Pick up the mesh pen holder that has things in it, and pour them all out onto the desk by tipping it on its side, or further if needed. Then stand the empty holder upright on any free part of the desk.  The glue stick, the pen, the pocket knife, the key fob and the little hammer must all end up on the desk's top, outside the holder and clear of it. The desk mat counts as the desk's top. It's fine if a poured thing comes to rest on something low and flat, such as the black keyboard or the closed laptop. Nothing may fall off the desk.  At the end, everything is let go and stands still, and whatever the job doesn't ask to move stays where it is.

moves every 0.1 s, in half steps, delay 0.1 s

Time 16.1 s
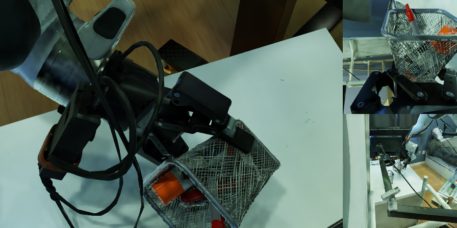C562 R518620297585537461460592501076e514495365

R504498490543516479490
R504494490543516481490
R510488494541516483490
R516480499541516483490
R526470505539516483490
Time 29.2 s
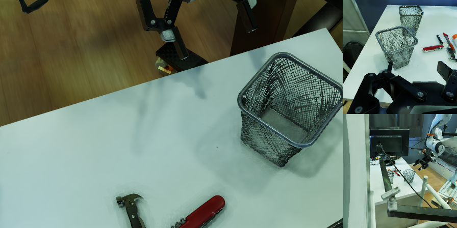C562 R516614331538549422410501457088e525468389

hold
hold
hold
hold
hold
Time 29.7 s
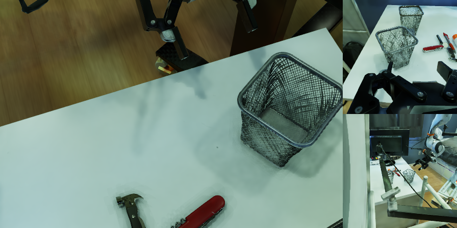C562 R516614331538549422410501457088e525468389

hold
hold
hold
hold
hold
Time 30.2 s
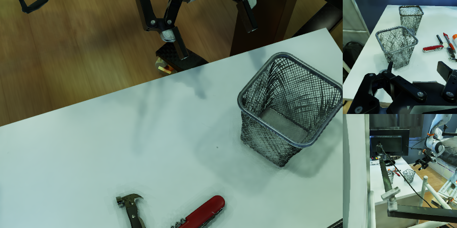C562 R516614331538549422410501457088e525468389

done
